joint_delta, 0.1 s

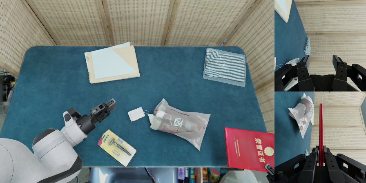R joints -71 26 -9 -133 59 78 61, 276 -513 169, 72 70 -5, 3 3 100, 9. L joints -3 5 13 -163 -125 99 34, 460 138 198, 72 -69 -4, 3 -2 100, 50. Camera 270 15 871, 36 3 -93, 11 -99 1

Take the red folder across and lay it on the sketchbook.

R540447527419546536494491 L500500500500500500500501
